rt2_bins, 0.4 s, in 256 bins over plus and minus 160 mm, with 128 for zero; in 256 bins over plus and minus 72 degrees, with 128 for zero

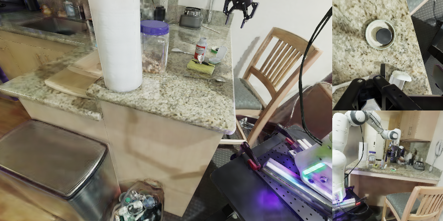R 600 -71 151, 0 1 -100, -91 -40 0, 70. Camera 33 631 329, 63 -41 -66, -49 -87 8

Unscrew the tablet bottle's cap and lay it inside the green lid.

0 128 128 127 128 128 128 50
